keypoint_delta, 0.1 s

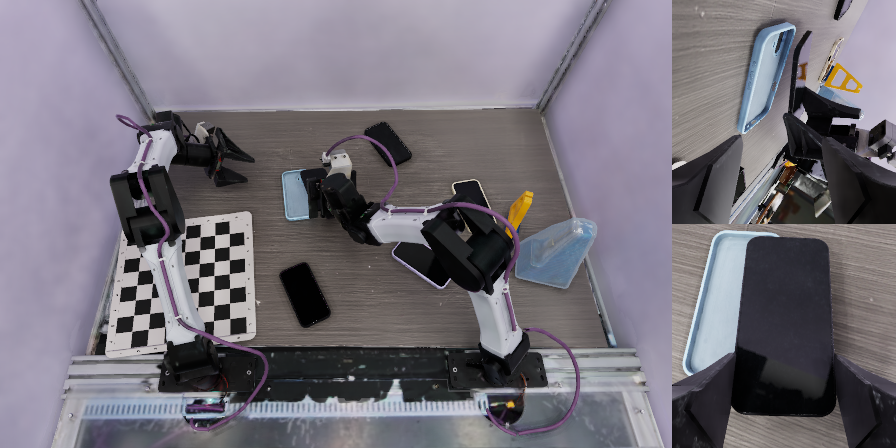R -47 902 575, -36 49 79, 93 17 31, 72. L -246 864 643, 81 52 27, 42 -84 35, 60. Camera 953, -2 87 48, 100 2 0

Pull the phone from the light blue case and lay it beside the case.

R523499513528489526505462514 L504492497503494497499502495
